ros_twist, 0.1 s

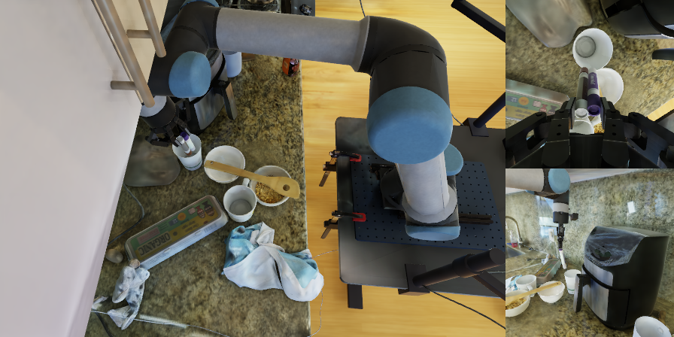R 666 10 257, -20 -10 -97, -54 -82 19, 28. Camera 452 443 949, 3 -45 -89, -100 -7 0

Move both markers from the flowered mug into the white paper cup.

twist: {linear: {x: 0.051, y: -0.061, z: -0.012}, angular: {x: 0.14, y: 0.14, z: 0.40}}
gripper: {position: 0.000}
